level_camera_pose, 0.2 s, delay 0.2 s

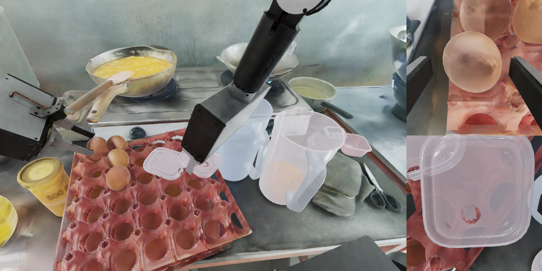R 7 289 265, -29 95 13, 59 7 80, 82. L -246 292 302, 61 76 24, 36 0 -93, 51. Base. Head -18 42. Camera 462, 1 67 75, 100 -1 0
R502572316471595513559507580082 L439573326561576524536500407051 B500500500 E500500

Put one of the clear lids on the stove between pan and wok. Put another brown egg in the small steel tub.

R501575316471595513559507580082 L441576326561576523536500407051 E501500
